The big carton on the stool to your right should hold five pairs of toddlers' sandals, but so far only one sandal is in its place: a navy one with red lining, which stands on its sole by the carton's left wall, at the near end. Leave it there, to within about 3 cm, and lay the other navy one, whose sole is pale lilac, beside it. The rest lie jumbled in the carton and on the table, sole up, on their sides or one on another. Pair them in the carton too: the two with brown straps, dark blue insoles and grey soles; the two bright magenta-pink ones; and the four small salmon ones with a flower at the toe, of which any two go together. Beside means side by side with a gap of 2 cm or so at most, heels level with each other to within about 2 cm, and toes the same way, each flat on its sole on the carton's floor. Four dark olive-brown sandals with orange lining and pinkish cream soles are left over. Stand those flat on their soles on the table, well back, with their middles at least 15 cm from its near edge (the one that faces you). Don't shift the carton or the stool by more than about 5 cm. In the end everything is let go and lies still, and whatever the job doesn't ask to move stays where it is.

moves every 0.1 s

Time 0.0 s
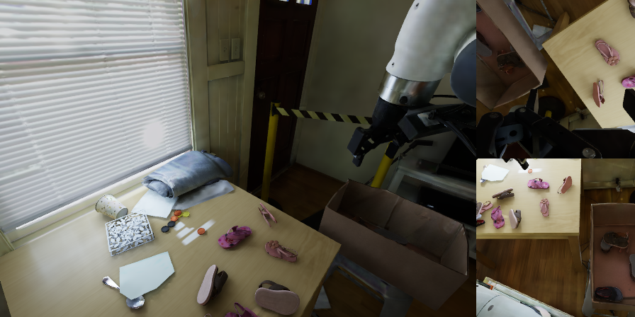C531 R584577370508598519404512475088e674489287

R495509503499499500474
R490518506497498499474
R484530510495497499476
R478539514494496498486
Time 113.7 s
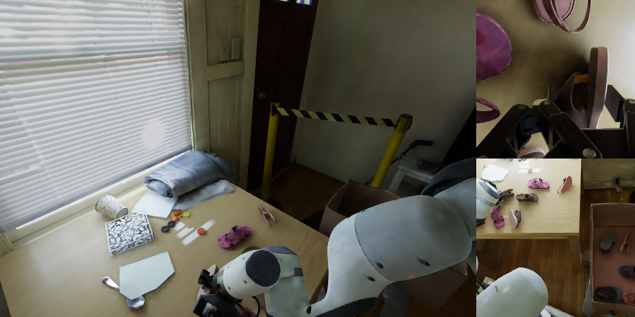C531 R485687353464587534414455524051e593562305

R499501499500499500460
R500499499501499499460
R500499499500499500460
R500499499500500500460
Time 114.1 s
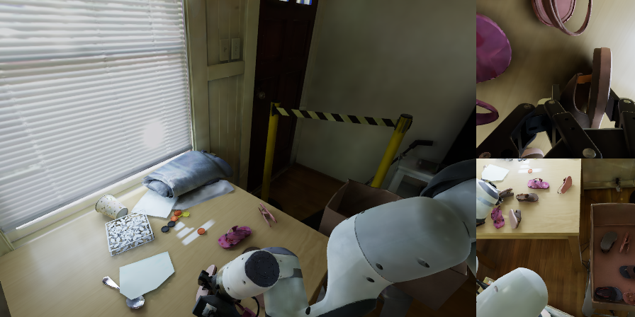C531 R484687353464587534414455523046e593563305

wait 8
R502489499
R504478498
R505466501501498499490
R508457505503497498490
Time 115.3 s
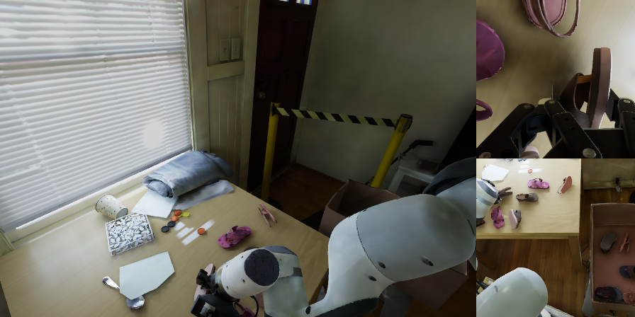C531 R483683352463586534414454522046e593561304

R511463507507492493490
R513472507510488489490
R514483505512484486490
R513489505514482484490
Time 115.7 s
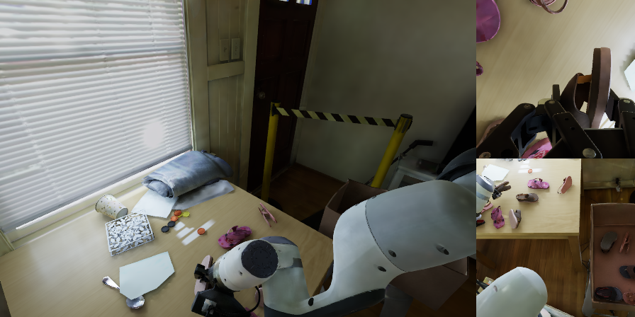C531 R483676354465586537409460508046e594555303

R511491507515481484490
R509491509515480483490
R506490510515480483490
R503489511515480483490
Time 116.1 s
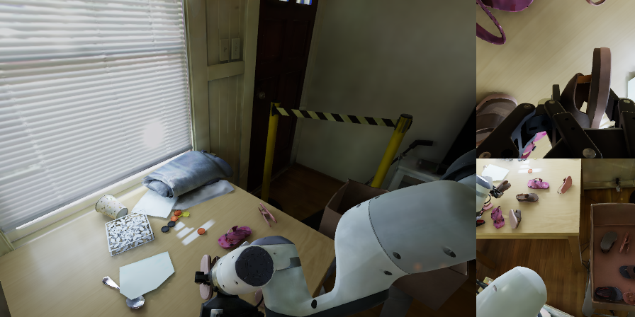C531 R486676355471586543404475485046e594555302

R502488512515480483490
R501488512515480483490
R500489513514480483490
R500491513514480483490
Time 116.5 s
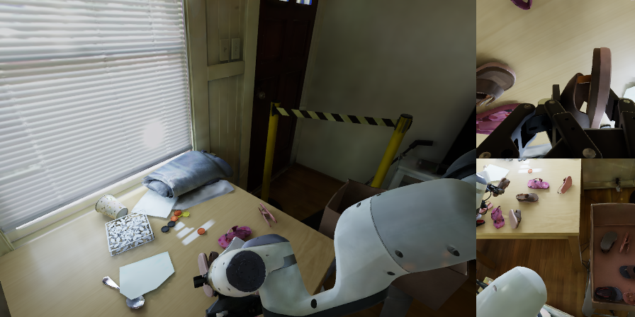C531 R486674357477584549407494464046e594555302

R499492513514480482490
R498494513514480482490
R497496513513480482490
R496498513512480481490
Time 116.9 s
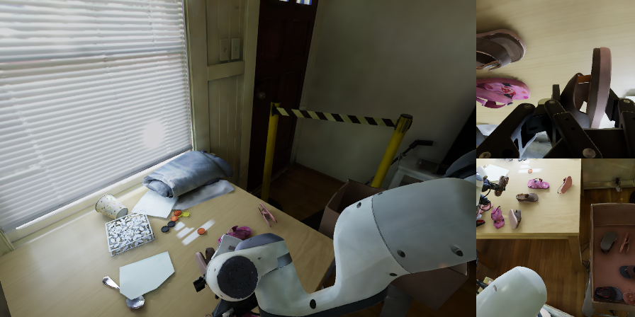C531 R487673359482582555416516448046e594555302

R496499514512481481490
R495499515512481481490
R495498516511481481490
R494498516511481481490
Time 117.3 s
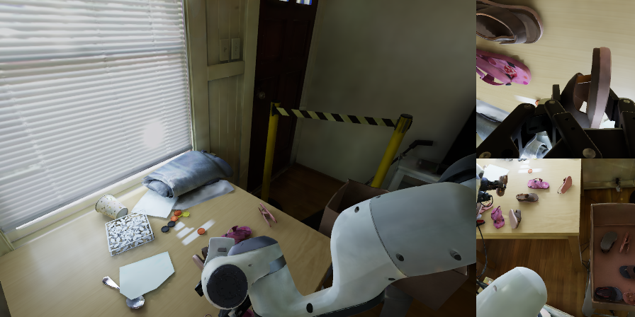C531 R487672361487579560432537437046e593558303

R494498516511481480490
R494498517511481480490
R494498516510481480490
R494498517510482480490
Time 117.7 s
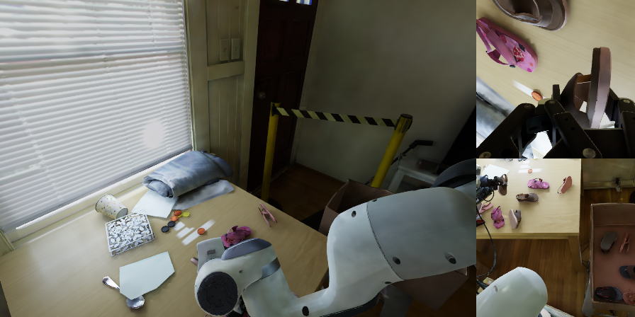C531 R487672364492575565454555430046e593562304

R493498517509483481490
R493498516509484482490
R493498515508487485490
R493498513507489487490
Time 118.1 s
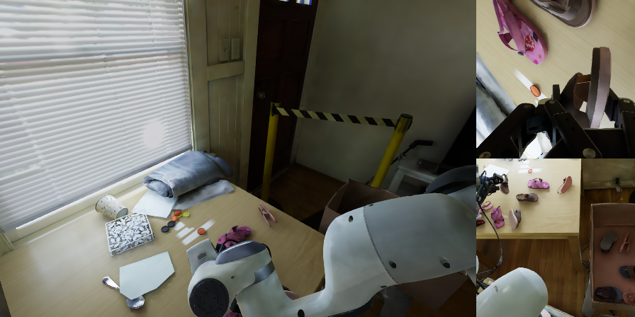C531 R487671366496572569475566429046e593566305

R493498512505491490490
R493498512505492492490
R494498511504495495490
R495498510503496497490
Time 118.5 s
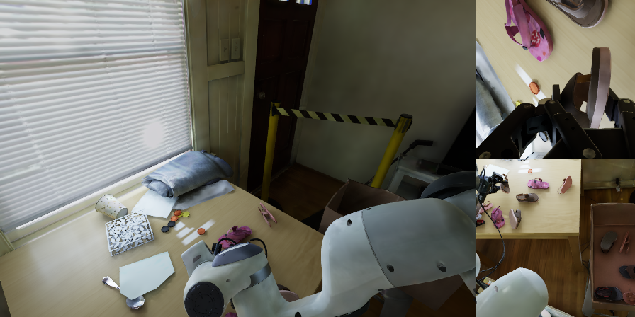C531 R487671367497571571485570430046e593568305

R495499509503498499490
R496498509503498500490
R496498509
R496498508
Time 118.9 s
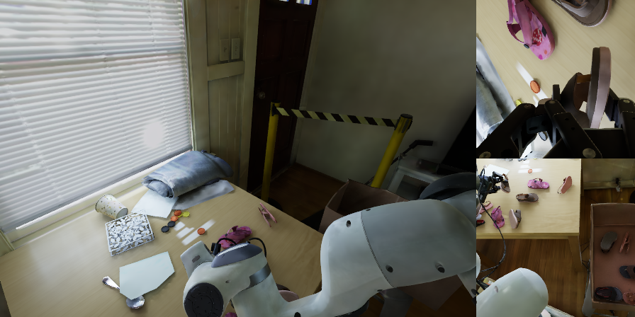C531 R486671368497570572487571431046e593569306

R497498507
R498499505
R499500502
hold
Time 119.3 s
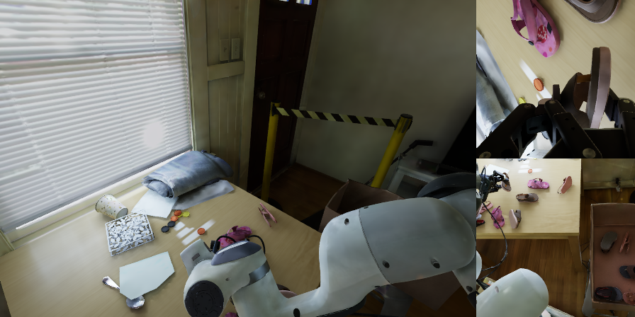C531 R485671370496569572488572431046e593570307

hold
hold
hold
hold
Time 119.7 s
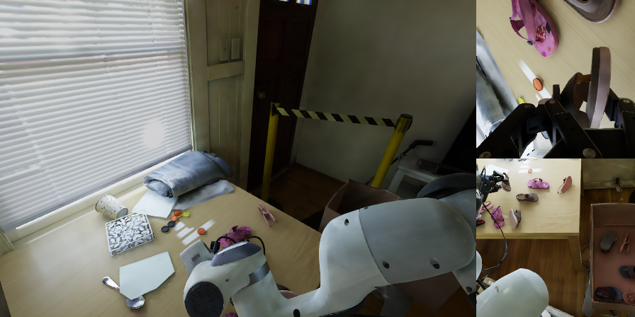C531 R485671369496569572487571431046e593570307

hold
R500508500
R500517500
R500523499
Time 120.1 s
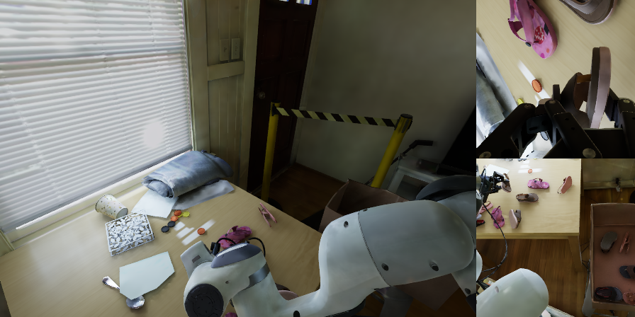C531 R486673369496569573487572432046e593572307

R499526500
R498524501
R497517502
R497513502
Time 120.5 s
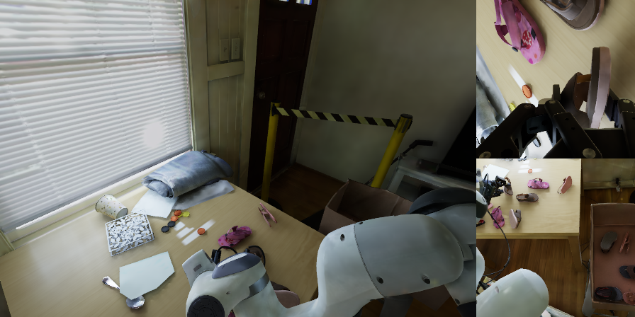C531 R486680369496568573487572432046e593578307

R497511502
R497509501
R498507501
R498507501
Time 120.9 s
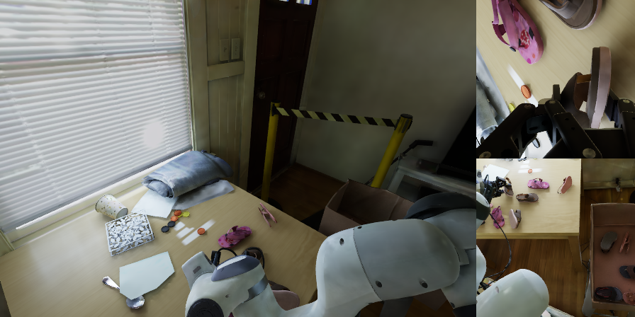C531 R486681369496567574487573433046e594581308

R499506501
R499506501
R500504502497500500527
R500502503497500500527
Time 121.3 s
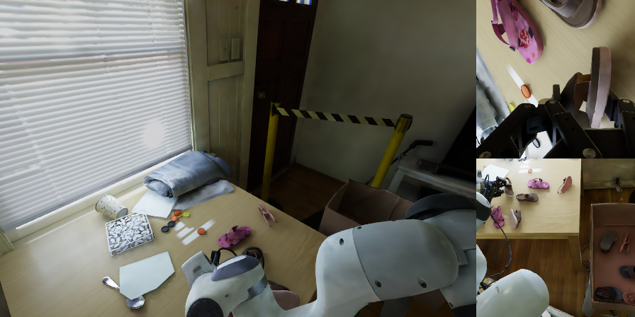C531 R486681369496568574486573433049e594582308

R501500504498500500527
R501499504498500500519
R500498502498499500511
hold
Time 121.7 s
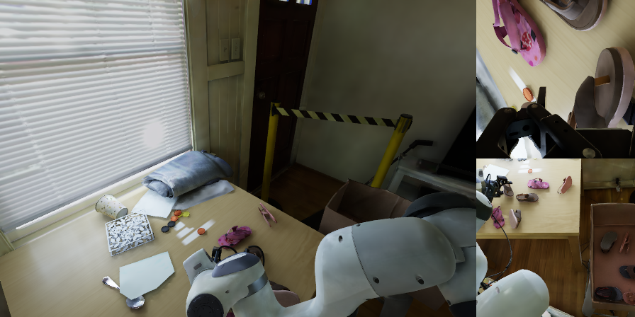C531 R486681371497568574486573433072e594582309

R498498499
R498498498
R498498498
R499498498
hold
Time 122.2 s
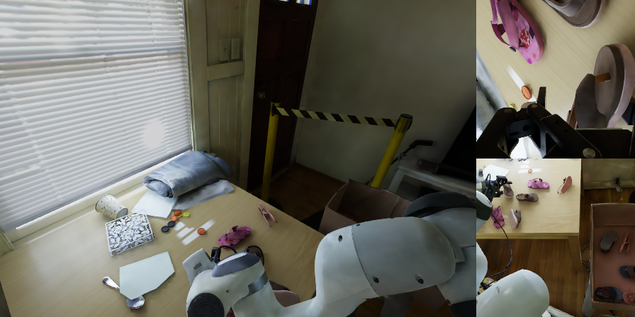C531 R485681371496568573486572432072e594582309

R501498500
R503498500
R503499500
R503499500
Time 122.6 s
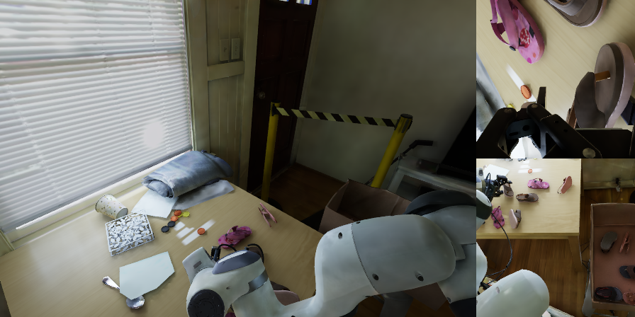C531 R485681371496569572486571431072e594581309

R502500500
hold
hold
hold
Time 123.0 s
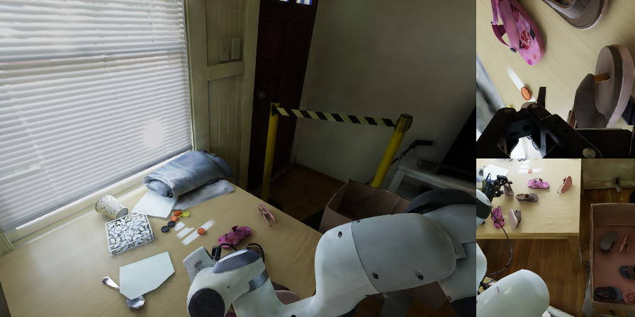C531 R486681371496569572487571431072e594580309

hold
hold
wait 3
R500492494497500500500
R500485487493500499500
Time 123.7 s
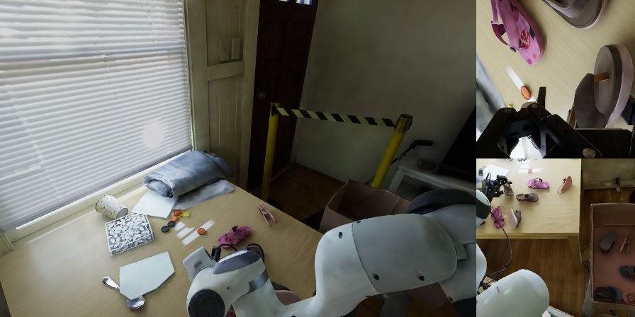C531 R486680370496570572487571431072e593578309

R501472476487500499500
R503462466482500499500
R505458457480502499516
R508458452480504500516
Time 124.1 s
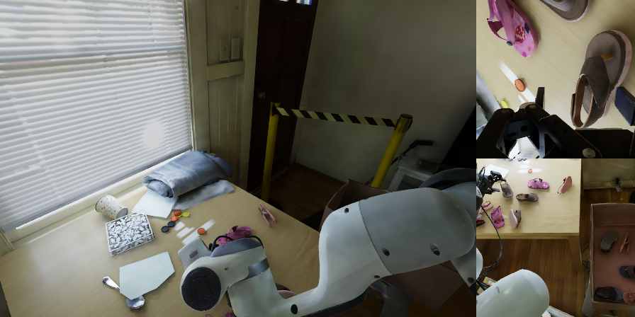C531 R484670362496579561485560422079e593566308

R511460444481509503514
R514462438482514504505
R515469440484517504500
R515473444487518503500
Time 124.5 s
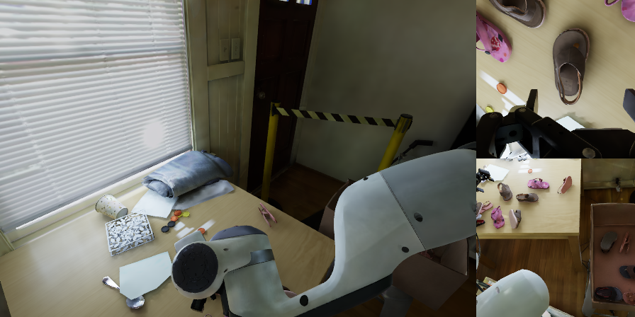C531 R485660345498588547474544414088e595552306

R514478449489517503500
R512485465493513502500
R511491466493514501500
R511494464493515501500
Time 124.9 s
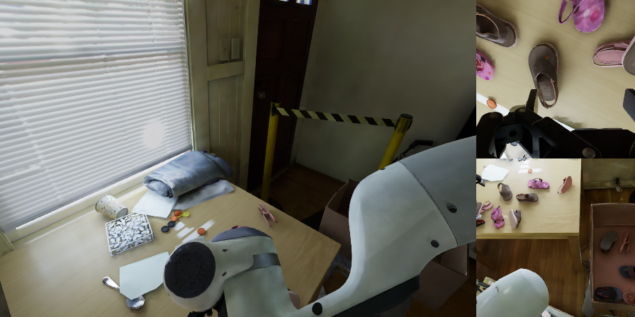C531 R487656332500592538462536415088e596546303

R509496457492516501500
R507495466494513501500
R507498465494513501500
R506501467494514501500
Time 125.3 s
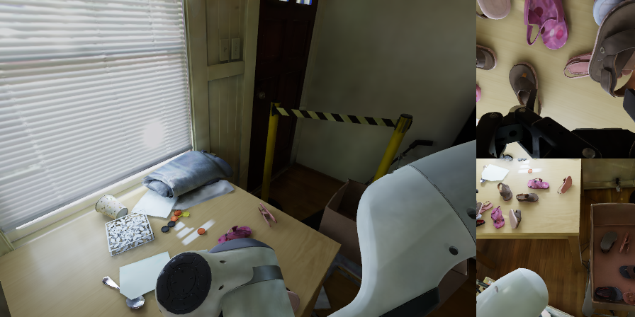C531 R488656321502595532453529417088e596545301

R506503467494514500500
R505502474495511500500
R504502479496510500500
R503502483497509500500
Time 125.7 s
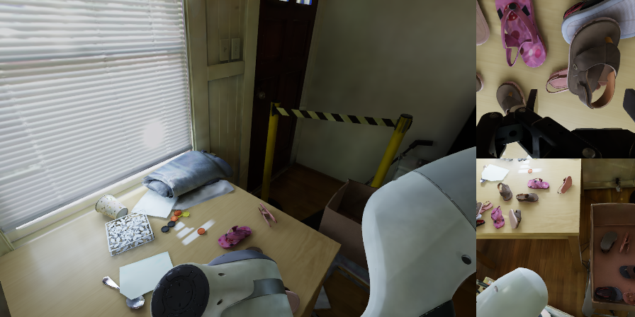C531 R489658310504597526444523421088e596545299

R503502486497508499500
R502502487498507499500
R501502489498507499500
R500502492499506499500
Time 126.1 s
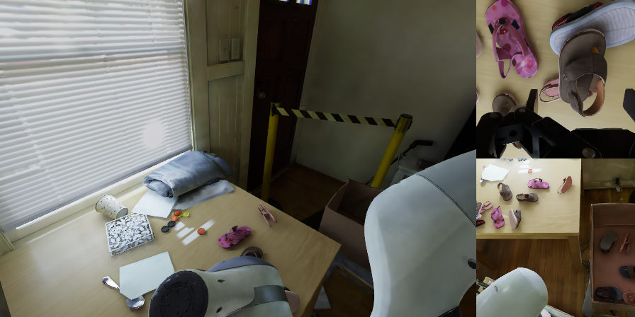C531 R490658306505597523440521423088e596545298

R499502493499506500500
R499502494499506500500
R499503493499506500500
R499503495499505499500
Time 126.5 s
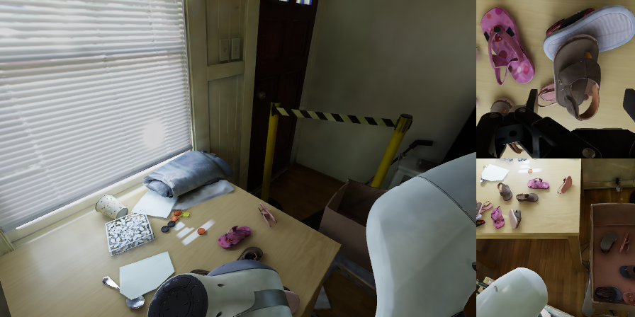C531 R491658304505598521438520424088e596545298

R498503497499504499500
R498503499500503499500
R498502501500503499500
R497502501500503499500
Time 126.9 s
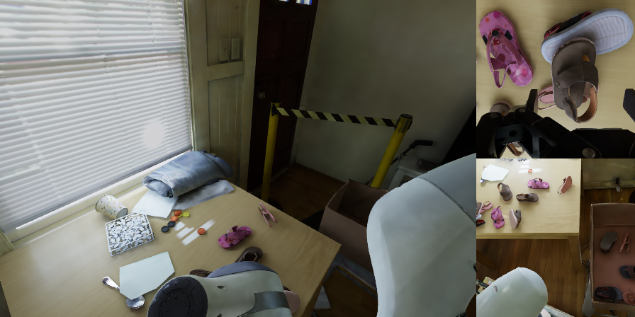C531 R491659303506598521437520425088e596545298

R497502502500503499500
R496502501
R495501502
R496501502
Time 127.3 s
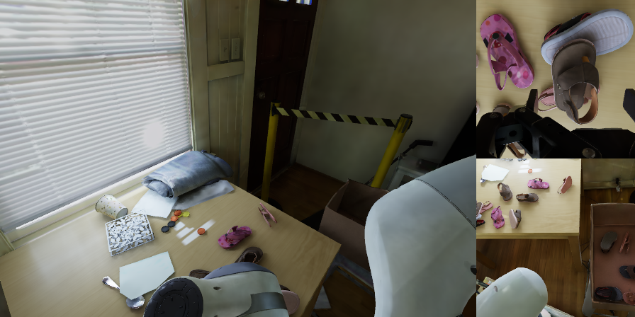C531 R491659303507598521436521426088e596546298

R497501502
R498500502
hold
hold
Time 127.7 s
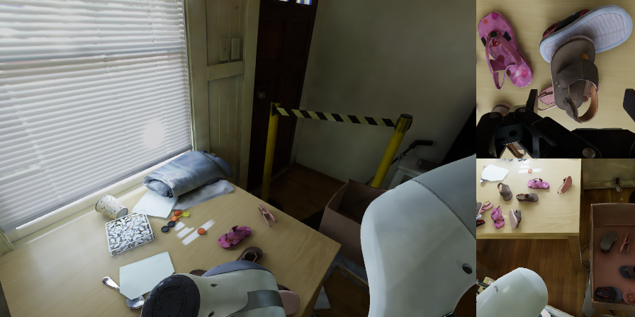C531 R490659303507598520435520427088e596548298

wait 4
R502508502501501500500
R502516503502502500500
R503526505503504500500
R502533506503505500500
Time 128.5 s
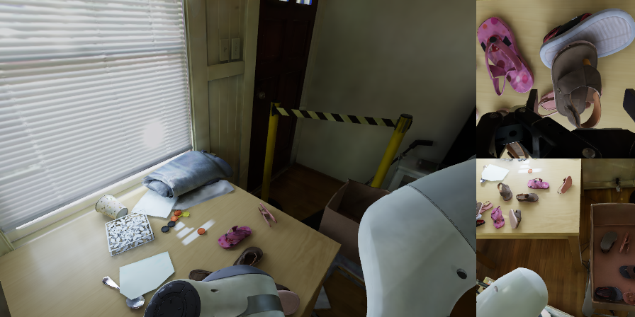C531 R492663303509597520434521428088e595550298

R499532507503504501500
R496530507503503502500
R494526508503502503500
R492523507502501503500
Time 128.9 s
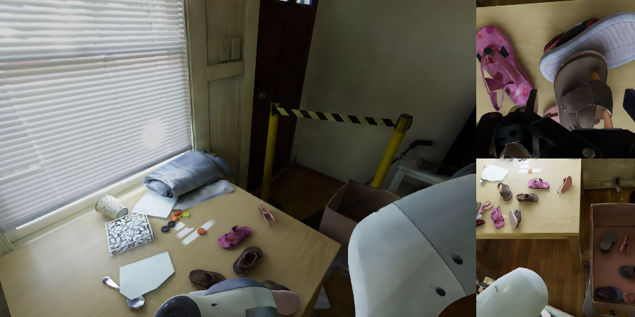C531 R494672304512597521432523431088e594555298

R491517506502500504500
R491514505501500504500
R491513505501500504500
R492512505501500503500
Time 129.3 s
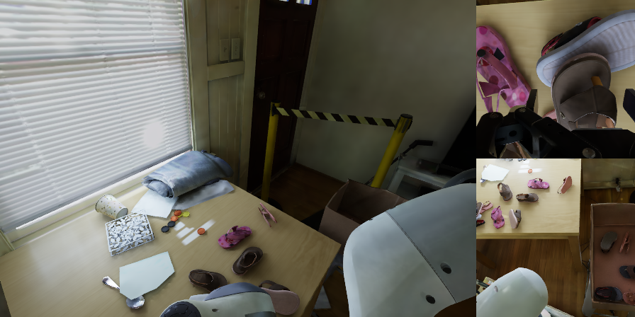C531 R493676305511597522432523431088e593558298

R492512505501499503500
R492513505501499503500
R492513505501499503500
R492511505501499504500
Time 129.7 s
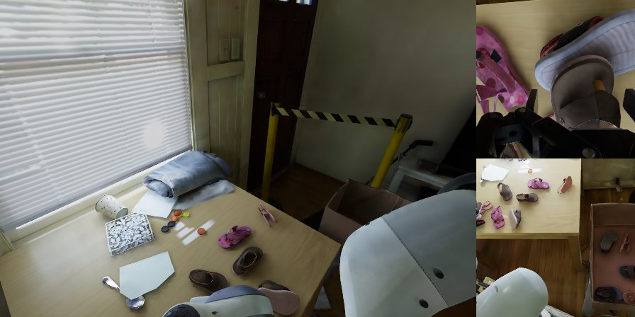C531 R494679306512597522431524431088e593560298

R492508505501499504500
R492505505501499504500
R493503504502499503500
R493502504502499503500
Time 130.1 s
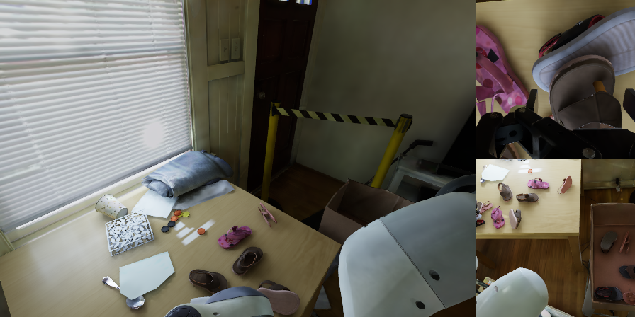C531 R493680306511597522431523431088e593561299

R493502504501499503500
R494503503
R497502501501500502460
R499502500501500501460
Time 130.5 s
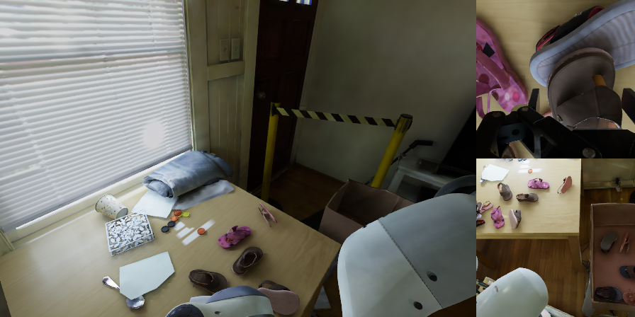C531 R492681307508597522431522431080e593562299

R500500499501500500460
R500499499501500500460
R501499499500500500460
R501500500500500499460
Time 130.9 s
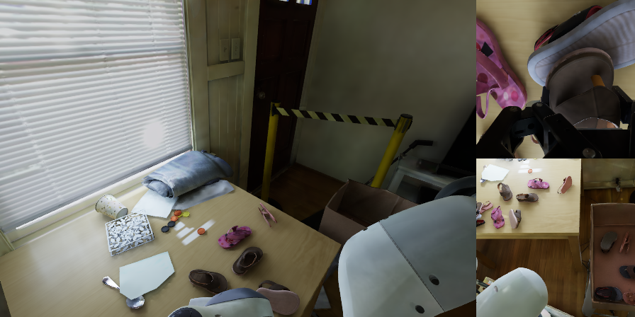C531 R491681307508597523431522431065e593562298

R501500500500500499460
R501500500500500499460
hold
hold
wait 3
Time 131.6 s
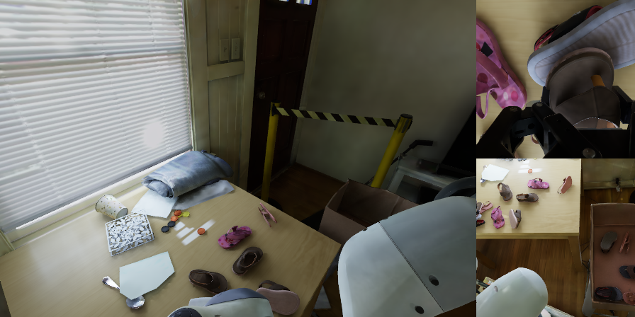C531 R491681307508597523431522431065e593562298

hold
hold
hold
hold
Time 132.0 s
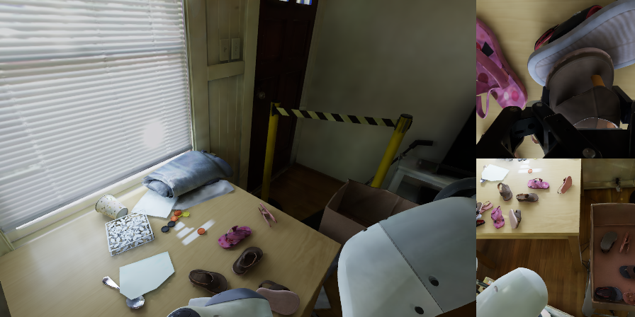C531 R491681307508597523431522431065e593562298

R501490499
R501481498
R499468505
R499456512
R499454525499499503490
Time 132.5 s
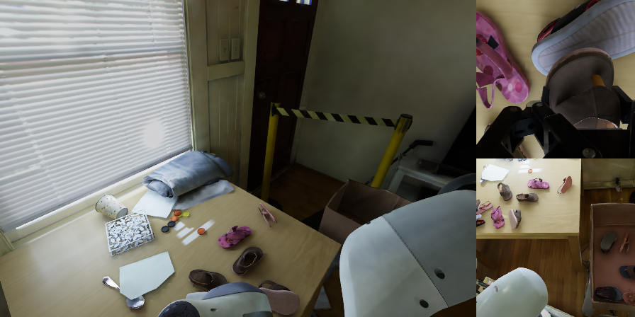C531 R489675308508597524431522431065e593560299

R500459537499497505490
R504468540499496505490
R505476543499495507490
R506481543499494507490
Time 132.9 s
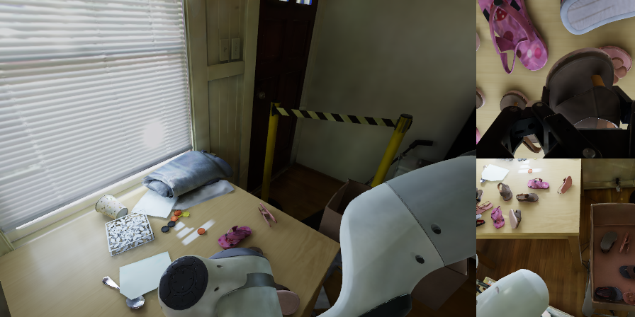C531 R487666320503597524431519430065e594552304

R505482543499494508490
R505483544499494508490
R505484545499494508490
R504485545499494508490
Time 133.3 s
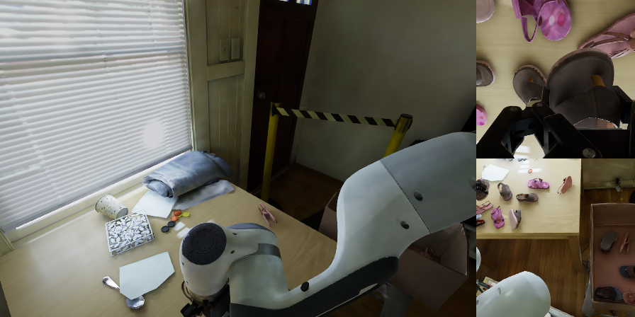C531 R486664335495597524433515427065e596548310

R504489544499494508490
R503493544499494508490
R502495544499494509490
R501499543499494509490
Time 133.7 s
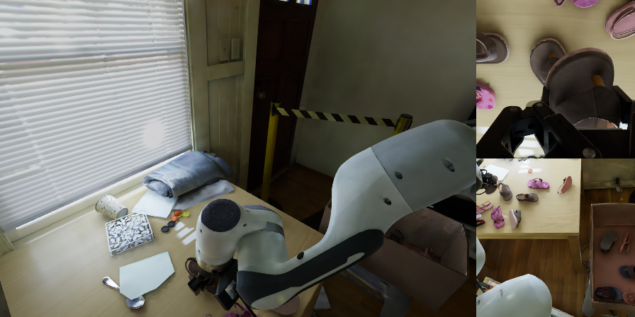C531 R485664350487596524435510425065e597547317

R500502542499494509490
R499506541500493509490
R497511540500493509490
R495515539499493510490
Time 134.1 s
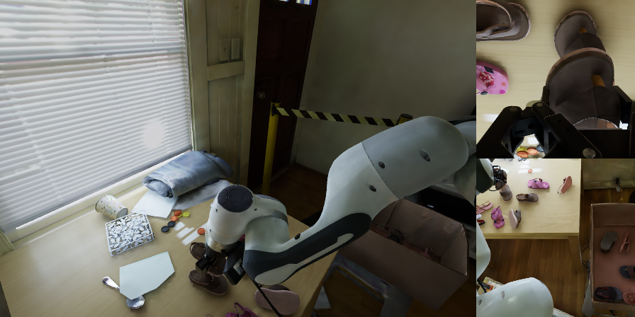C531 R485666364480595524438507422065e598548324

R494517538499494510490
R491517538499494510490
R489515535500495509490
R487512530500495509490
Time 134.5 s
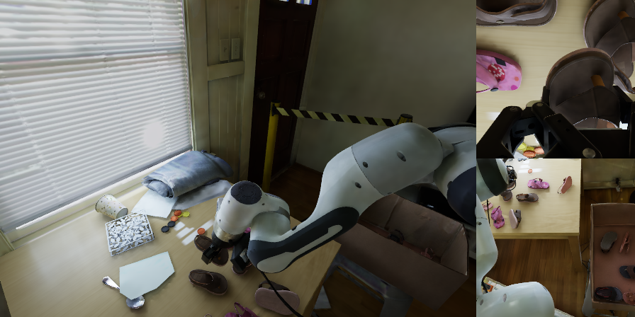C531 R486672376474594523440503420065e599554331

R487507521500496508490
R487505517500496507490
R488503514500497507490
R488502513500497507490
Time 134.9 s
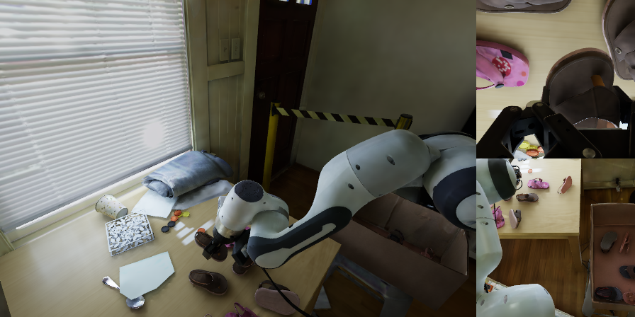C531 R485675382471593522442501419065e600559334

R489501512500497506490
R490501511500497506490
R491499508500497506490
R491499508500497506490
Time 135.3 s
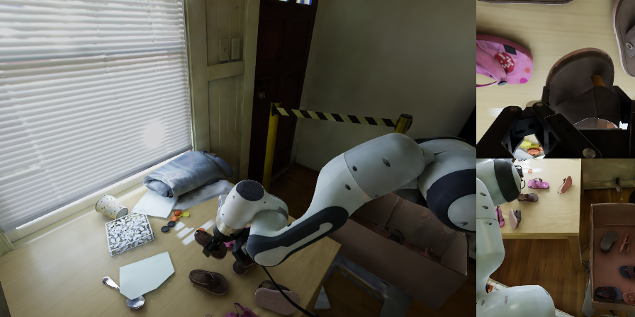C531 R484676384469592522442500418065e600562336

R492499508500498505490
R492499509501498505490
R492498507501498505490
R493497504500498505490
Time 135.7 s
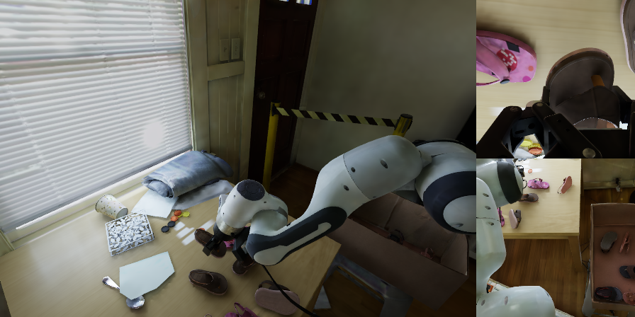C531 R484677386468592522443500418065e600563337

R493497503500498505490
R493496502500498504490
R494495502500498504490
R494495501500498504490
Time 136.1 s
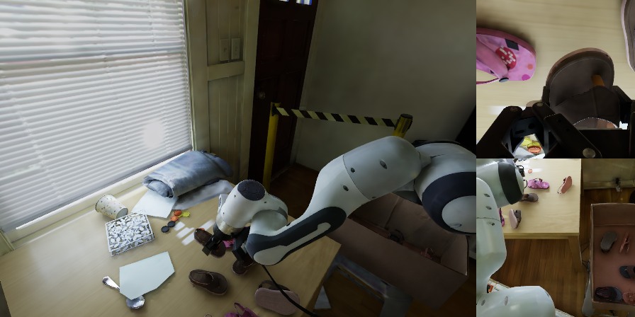C531 R483677387466592522443499418065e600564337

R495496501500499503490
R498498501
hold
hold
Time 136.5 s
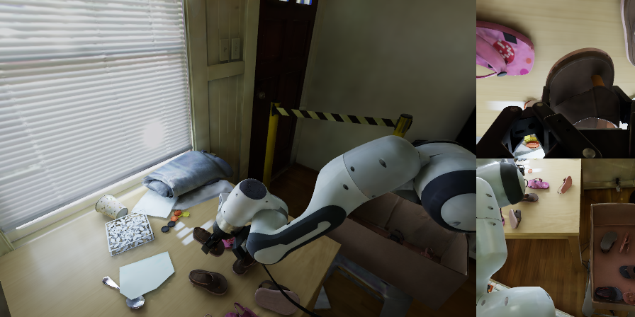C531 R482676387464591522444498417065e601564338

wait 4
R499508500
R498517501
R497523501
R496525502
